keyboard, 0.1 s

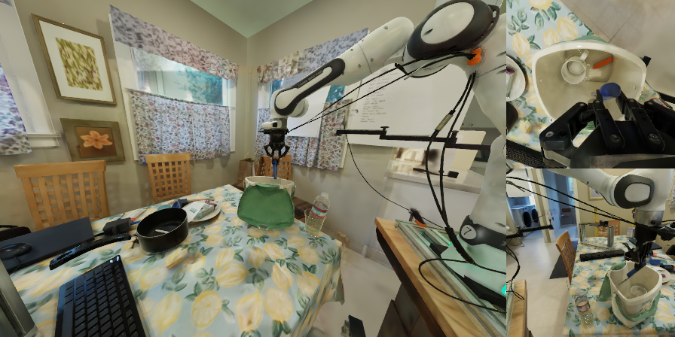R 127 159 742, 0 100 -5, 100 -1 -9, 27. Camera 477, 1 26 97, 100 -4 0

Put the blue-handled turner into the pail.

> f24 x27
